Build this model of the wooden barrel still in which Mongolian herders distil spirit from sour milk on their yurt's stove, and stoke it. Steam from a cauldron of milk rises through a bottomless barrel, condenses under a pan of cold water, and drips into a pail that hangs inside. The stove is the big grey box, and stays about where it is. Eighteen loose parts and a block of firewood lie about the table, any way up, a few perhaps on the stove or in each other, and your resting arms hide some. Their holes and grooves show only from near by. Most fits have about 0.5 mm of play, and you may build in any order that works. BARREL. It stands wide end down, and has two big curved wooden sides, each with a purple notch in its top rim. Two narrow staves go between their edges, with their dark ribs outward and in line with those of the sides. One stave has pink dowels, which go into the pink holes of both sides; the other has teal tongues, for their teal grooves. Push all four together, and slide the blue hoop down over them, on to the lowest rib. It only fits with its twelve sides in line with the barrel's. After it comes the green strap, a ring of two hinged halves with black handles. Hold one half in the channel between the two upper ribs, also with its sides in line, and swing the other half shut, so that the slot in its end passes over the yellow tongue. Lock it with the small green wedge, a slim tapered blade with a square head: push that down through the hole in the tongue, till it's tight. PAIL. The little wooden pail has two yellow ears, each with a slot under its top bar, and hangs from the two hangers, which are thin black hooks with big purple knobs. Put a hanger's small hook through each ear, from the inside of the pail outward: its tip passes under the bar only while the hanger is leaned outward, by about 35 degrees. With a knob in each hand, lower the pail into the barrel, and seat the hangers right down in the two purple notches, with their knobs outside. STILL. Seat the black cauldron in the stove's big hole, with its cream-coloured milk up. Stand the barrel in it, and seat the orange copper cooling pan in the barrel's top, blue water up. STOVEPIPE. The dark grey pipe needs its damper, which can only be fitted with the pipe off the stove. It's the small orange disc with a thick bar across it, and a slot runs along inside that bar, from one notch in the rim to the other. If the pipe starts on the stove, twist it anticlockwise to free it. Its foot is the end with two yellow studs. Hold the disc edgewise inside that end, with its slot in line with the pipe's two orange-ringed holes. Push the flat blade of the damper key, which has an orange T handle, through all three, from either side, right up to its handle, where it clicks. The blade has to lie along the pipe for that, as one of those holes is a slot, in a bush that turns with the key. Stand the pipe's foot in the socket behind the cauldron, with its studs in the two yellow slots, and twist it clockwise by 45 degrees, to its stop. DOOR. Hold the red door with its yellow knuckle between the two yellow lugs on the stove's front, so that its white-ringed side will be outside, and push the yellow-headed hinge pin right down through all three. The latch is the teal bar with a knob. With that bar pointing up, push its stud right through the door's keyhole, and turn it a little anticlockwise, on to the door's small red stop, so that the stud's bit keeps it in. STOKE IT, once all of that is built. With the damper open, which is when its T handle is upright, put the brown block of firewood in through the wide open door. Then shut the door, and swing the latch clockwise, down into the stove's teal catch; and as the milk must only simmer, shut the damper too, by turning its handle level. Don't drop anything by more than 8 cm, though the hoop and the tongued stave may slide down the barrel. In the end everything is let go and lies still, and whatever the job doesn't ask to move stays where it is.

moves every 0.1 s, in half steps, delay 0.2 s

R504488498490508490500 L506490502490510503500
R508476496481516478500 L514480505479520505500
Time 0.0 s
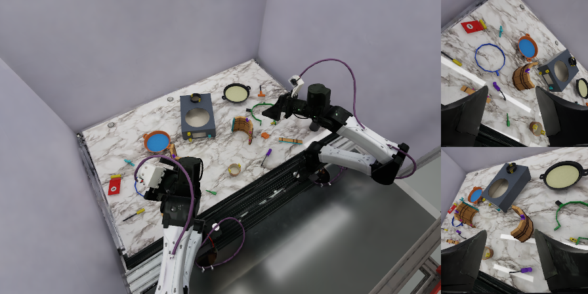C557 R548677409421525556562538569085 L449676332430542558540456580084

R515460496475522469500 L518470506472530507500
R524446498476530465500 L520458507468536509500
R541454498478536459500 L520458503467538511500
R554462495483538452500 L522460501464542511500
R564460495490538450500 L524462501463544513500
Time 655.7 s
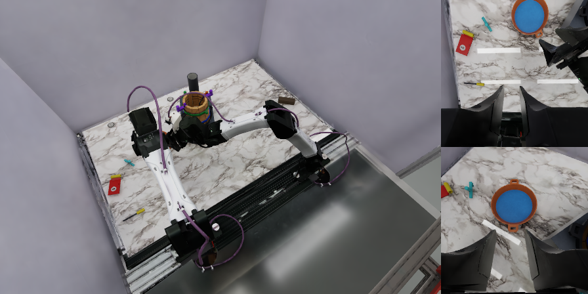C557 R441710391416539537540501592051 L436678355463579549583503556027

R509536494497504490500
R508534493497504490500
R505528494498502493500
R504522495
R505520496498502496500
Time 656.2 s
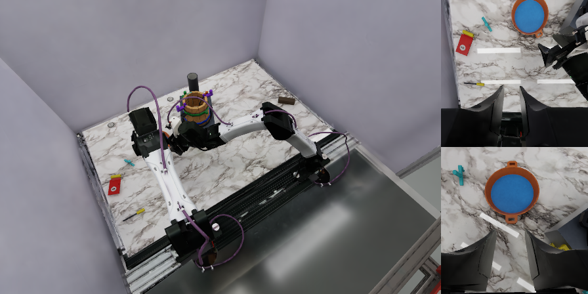C557 R443717390419546537542500591051 L436678355463579549583503556027

R505520496
R505524496499502494500
R505522496499502494500
R505520496
R502510497
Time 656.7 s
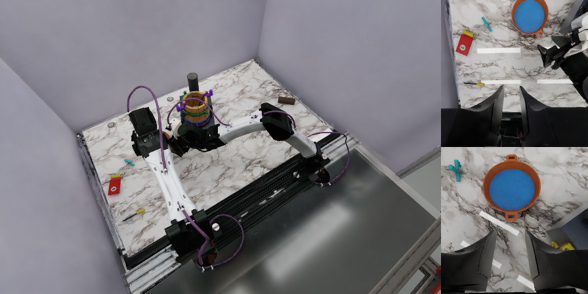C557 R444720390420548537542500591051 L436678355463579549583503556027

hold
hold
hold
hold
hold
hold
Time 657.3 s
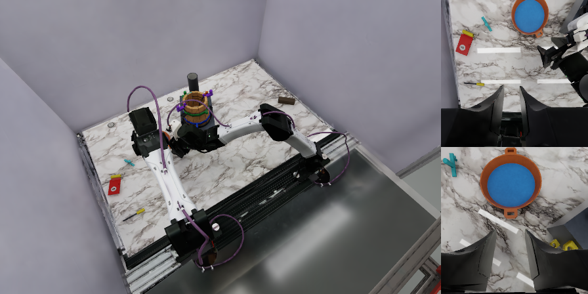C557 R444722390422550537543499590051 L436679355463579549583503556027

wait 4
R495504504
R490508507
R484512511
R484514515498502499500
R482514517
R483512520
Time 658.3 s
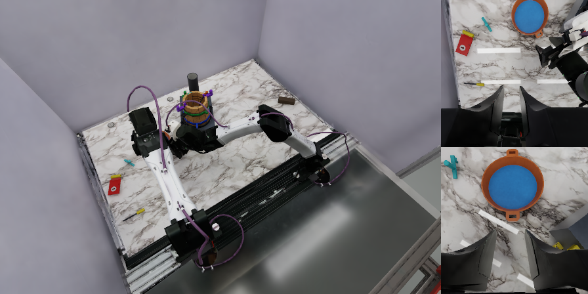C557 R442723390421549538543500590051 L436679355463579549583503556027

R487510520
R491512518
R492510517
R493508520
R493508520
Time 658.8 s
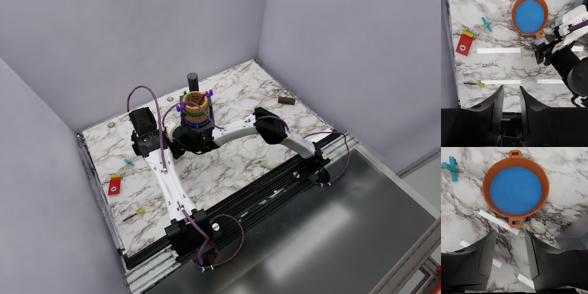C557 R438725390421549538543500590051 L436679355463579549583503556027

R492508521
R492508524
R492510524
R493510522
R492510521
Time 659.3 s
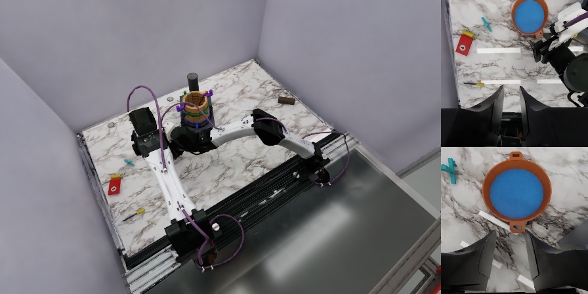C557 R436726390422549538543500590051 L436679355463579549583503556027

R496508519
R498506516
R501504516
R501502516
R501502516
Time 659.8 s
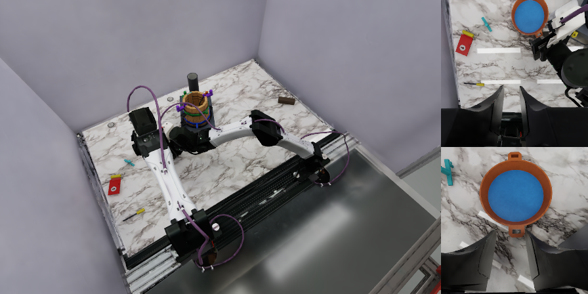C557 R435727391422549538544500590051 L436679355463579549583503556027

R501502516
R502504514
R501502508
hold
R499502494
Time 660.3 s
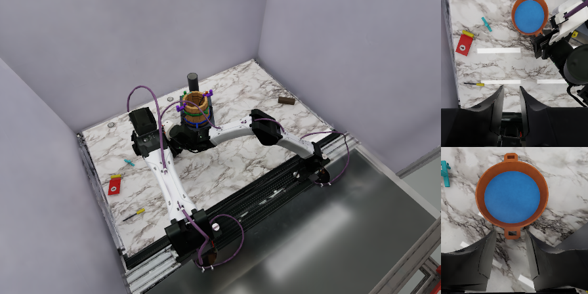C557 R435727394422550538544500590051 L436679355463579549583503556027

R499502494
R501502496
hold
hold
hold
R502502501503502500462
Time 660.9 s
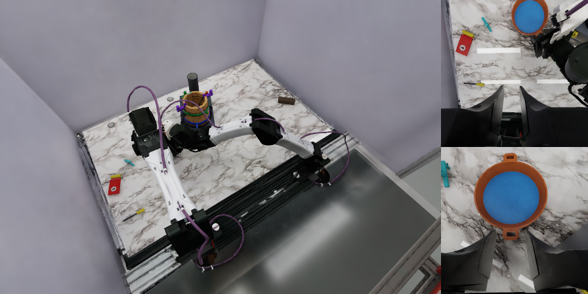C557 R435727394422550537544501590051 L436679355463579549583503556027

R502502501503502500462
R502502501501502498473
R502502504501502498488
R502500504501502498488
R502500504501502498488
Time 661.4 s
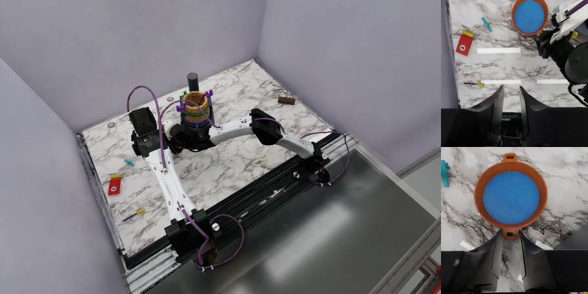C557 R435727394422550537543500590026 L436679355463579549583503556027

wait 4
R502472501502502501490
R502440501
R502432501
R504404498498500509490
R504378498498500516490
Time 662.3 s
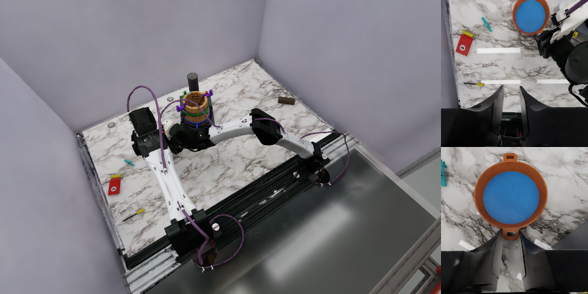C557 R436727394424552539544499590026 L436679355463579549583503556027

R505350496498500523490
R502352497497500525490
R497356498497500528490
R502354497497500528490
R509354494497500528490
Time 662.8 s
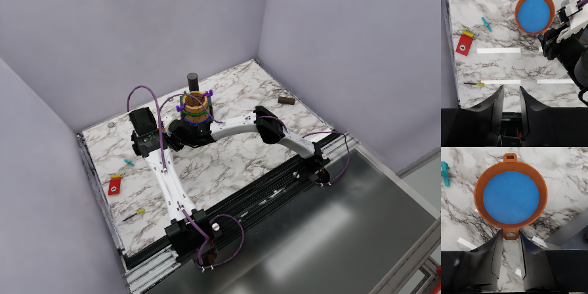C557 R438719395424553539544498590026 L436679355463579549583503556027

R518344493496502529490
R514358495494502528490
R511372496495502526490
R515376494495500526490 L507506518508504499500
R523372492494500525490 L512512534517508500500
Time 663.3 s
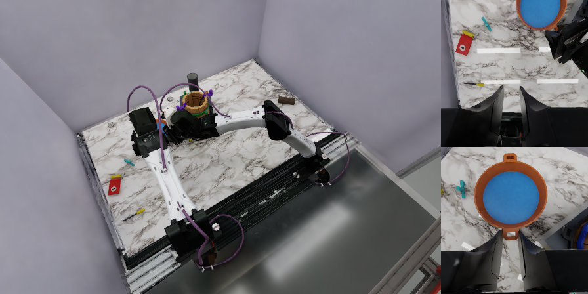C557 R439705395421548539545501589026 L436679355463579549583503556027

R530354493493500527490 L516516549527510500500
R526354492493502530490 L515504546526510502500
R532346494493500532490 L515490554535510503500
R538354496492500531490 L515484561538512506500
R547360497491500528490 L520492564539514504500
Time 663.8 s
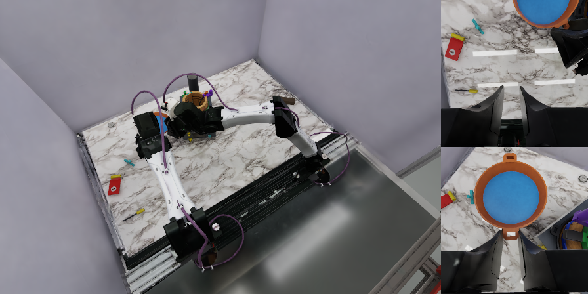C557 R443692394419544539545503589026 L437684360466577555584499554027

R538376496493500527490 L517488555535512503500
R548384506493498522490 L514484558535514503500
R557392520496498519490 L516484562539514504500
R572400534496498515490 L520486567541516505500
R559408528496496515490 L518484556535514503500
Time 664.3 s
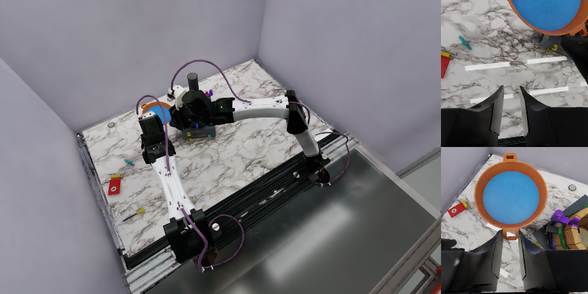C557 R449678395417538540545507589026 L440688368469567567587492548027

R559422534498494513490 L516478559536514505500
R558440536500490507490 L516476562539516504500
R568462546500488500490 L520486567539518504500
R555462536502490501490 L518484556532516504500
R557466537502488501490 L518482560535516503500
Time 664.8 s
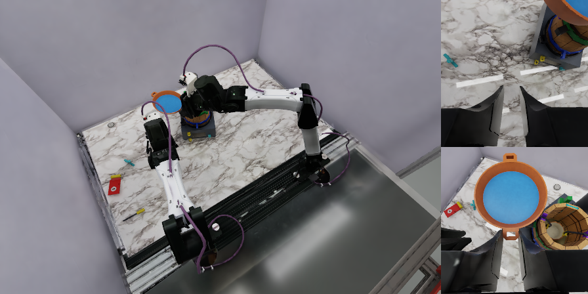C557 R460671404418540541548507588026 L443691376474555579591485540027

R557470530503486500490 L518484563536518505500
R562478534501486498490 L522492564536520505500
R554474525502486501490 L520490557532518504500
R549472524502488504490 L519482554532516504500
R544470515501486506490 L517474548531514505500
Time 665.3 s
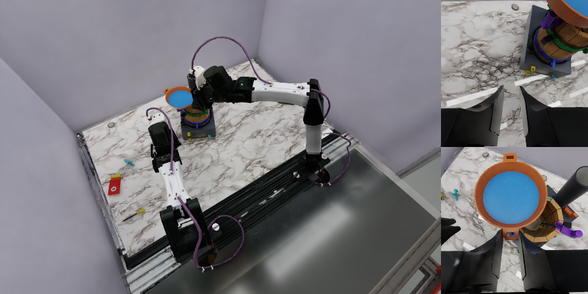C557 R470675415422548541548502588026 L445695385481543588593480530027

R538470506501486506490 L516476542528514506500
R535468503500488507490 L515480536524512505500
R530466500501488508490 L513480532520512503500
R525464496500488510490 L513482527518510503500
R521464495502490511490 L513484522516510502500
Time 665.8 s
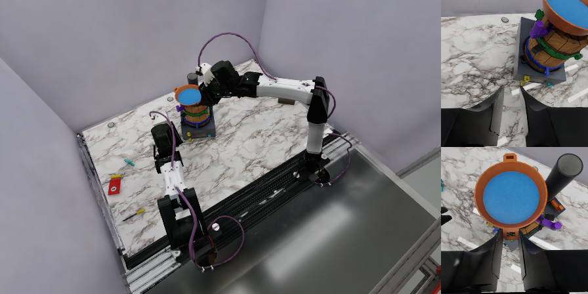C557 R478678422425552540547499588026 L447695392486533594595479522027

R518462496502490511490 L513486520513508502500
R518462496502490511490 L514488518513508502500
R518462496500490513490 L514490518513508502500
R516462495500492513490 L512490514512508501500
R512462491500492513490 L509490512509506502500
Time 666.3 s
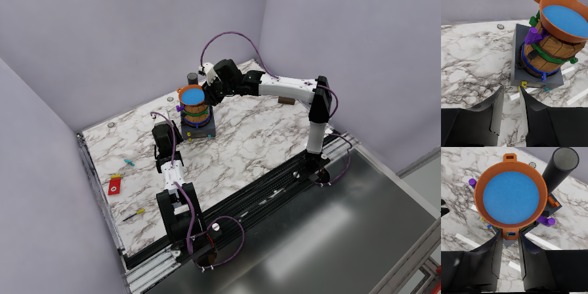C557 R481679424426554539545497589026 L448695395489527596596478517027

R507460488500492513490 L508486509509506502500
R505460486500492513490 L508486506506504502500
R505460486499492514490 L506488505506504502500
R505460486499492514490 L506492505
R504462488500494513490 L508492503
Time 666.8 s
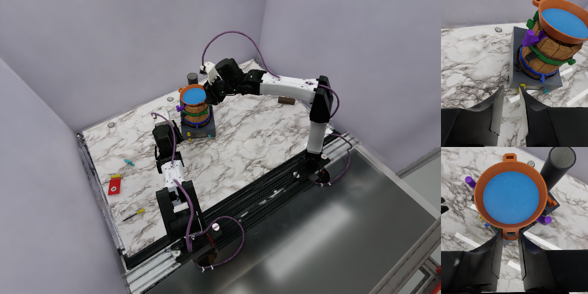C557 R483679425426555539545497589026 L448695396490525596596478515027

R500468493502496511490 L506494502
R494482498501498508490
R492498501
R490506503
R492506504
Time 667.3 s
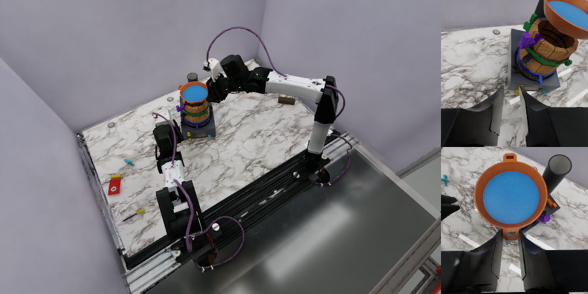C557 R484673423422551536542500591026 L449694397492522597597478513027

R494504505
R495506504
R498508503
R499508502
R499510502
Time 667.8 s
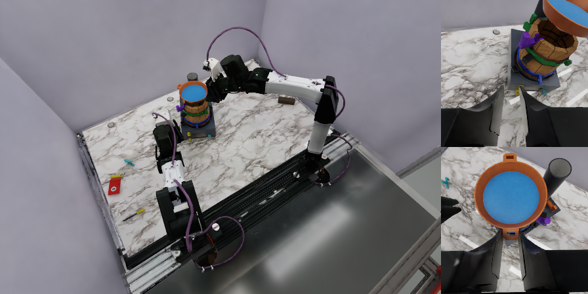C557 R483673423421549536542500591026 L449694397492522597597478513027

R499510502
R499510502
R499514502
R499520502
R499522502
R500524503500502500490
R498514503
R498512503
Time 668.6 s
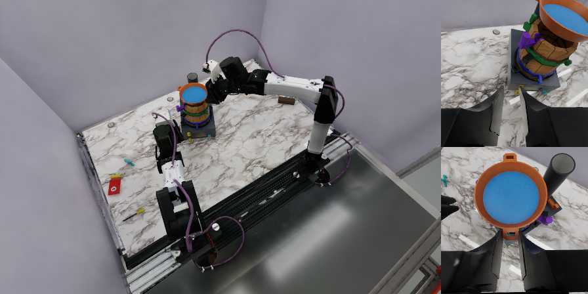C557 R483676423422551536542500591026 L449694397492522597597478513027

R497508500
R497512500
R498514499
R498506499
hold
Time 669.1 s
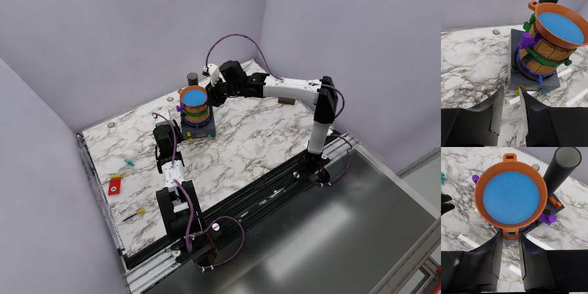C557 R483679423422551536542500591026 L449694397492522597597478513027

R498494499
R498494499
R500496497
R500496497
hold
hold
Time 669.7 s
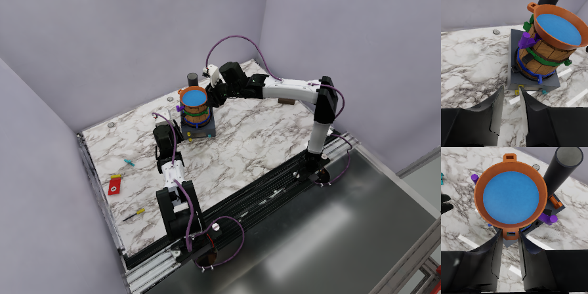C557 R483681423422550536542500591026 L449694397492522597597478513027

R502498501
hold
hold
hold
hold
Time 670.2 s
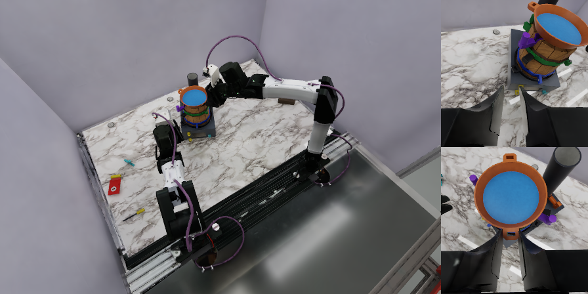C557 R483681423422550537543500590026 L449694397492522597597478513027

hold
hold
R503500500
R502502501
hold
R500500500
R500498500
R500500500
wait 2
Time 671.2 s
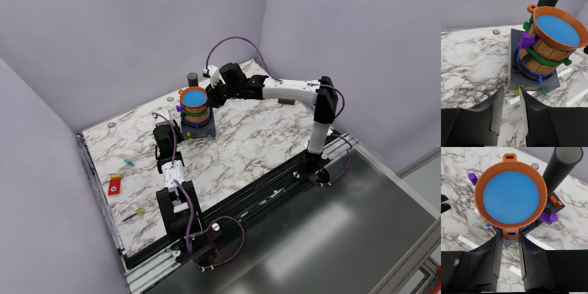C557 R483682423422550537543500590026 L449694396492523597597478513027

hold
hold
R501500498502498501514
R501500498502498501514
R501498498502498501512
R502498497
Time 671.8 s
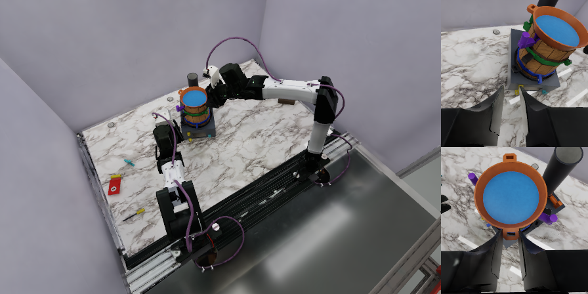C557 R483682423422550537543500590032 L449694396492523597597478513027

R504500495
R504500495
R505500496
R512498494
R519496492
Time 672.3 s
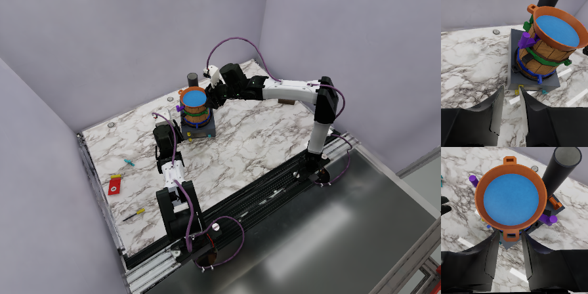C557 R483681423421548538543500590039 L449694396492523597597478513027

R525492486
R531490485
R525498486
R526504489498500493500
R523510489497500490500
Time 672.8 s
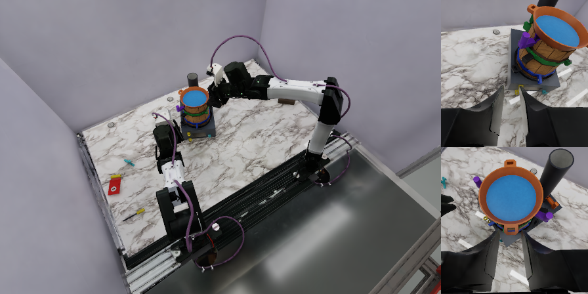C557 R485678422420546538543500590039 L449694396492523597597478513027

R526516489496500489500
R524514488496500489500
R526512489497500490500
R524510488497500490500
R524512488497500490500
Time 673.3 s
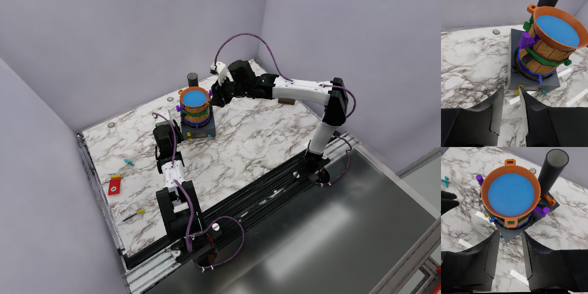C557 R489675421420546538543500590039 L449694396492523597597478513027

R517516490497500490500
R512520494497500490500
R508524496497500490500
R506524495497500490500
R508524496497500490500
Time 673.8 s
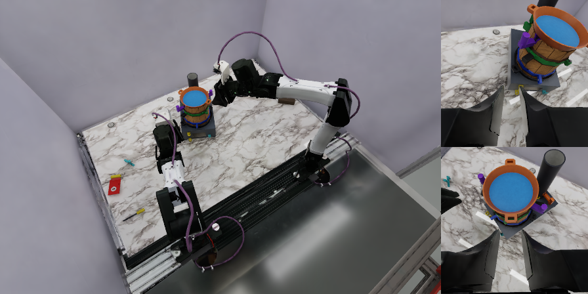C557 R491673420420546538543500590039 L449694396492523597597478513027

R505522496497500490500
R505520496496500492500
R504516498498500493500
R501512498
R498508499
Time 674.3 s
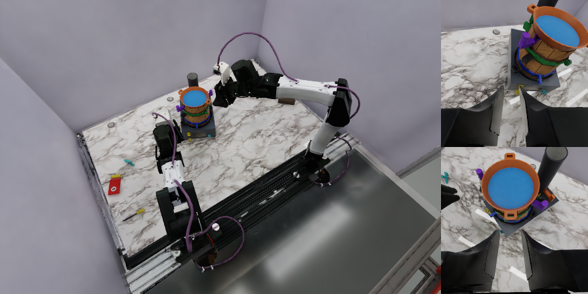C557 R492675419421548538543500590039 L449694396492523597597478513027

R497506500
R496504502
R496504502
R496504502
R496504502
R496504502
hold
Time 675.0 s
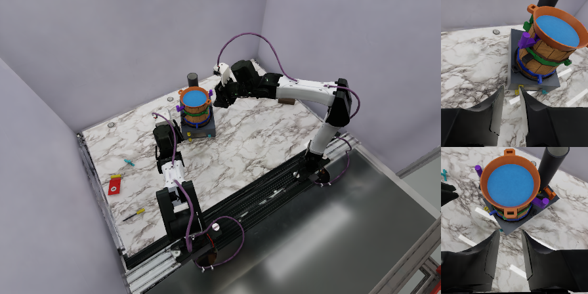C557 R493676419422550537543500590039 L449694396492523597597478513027

hold
R497496500
R497494500
R498494499
R498494499 L476512485486494505540
R498494499 L451522469476490509540
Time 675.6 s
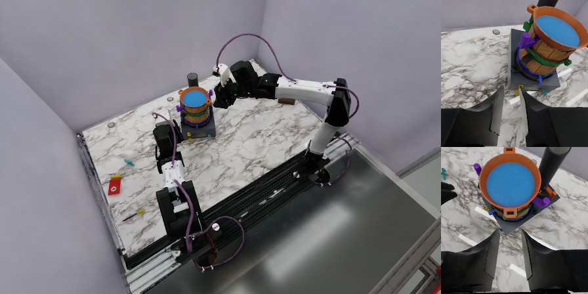C557 R492677419422550537543500590039 L449694396492523597597478513027

R498494499 L453520470476490509535
R499494502 L437516464472488514509
R499496502 L433510466468490516506
R499494502 L441500472474492515500
R499496502 L436504465469492515500
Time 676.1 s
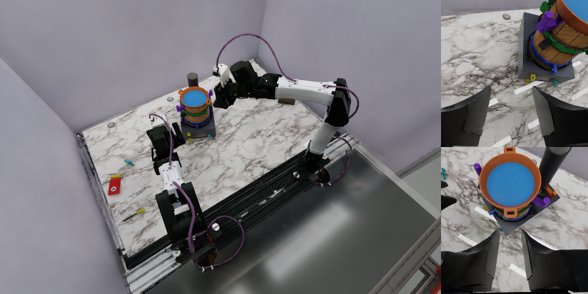C557 R492677419422550537543500590039 L444699391487534593596482520073

R499496502 L434514458465494514500
R499496502 L442514464469494512500
R499496502 L434520461466496509500
R499496502 L435532460461496509500
R499496502 L440532463464498505500
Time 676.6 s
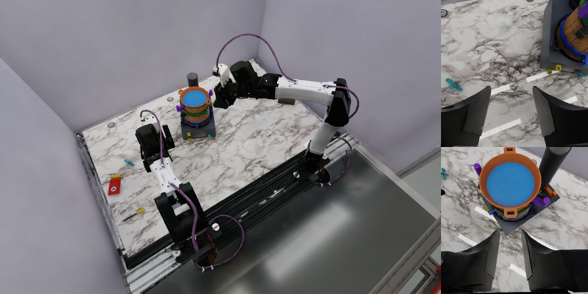C557 R492677419422550537543500590039 L432701384478550584596494529074

R499496502 L438532459462498504500
R499496502 L435532457459500505500
R499496502 L439526462463500503500
R499496502 L435530457462502501500
L435534450458504499500
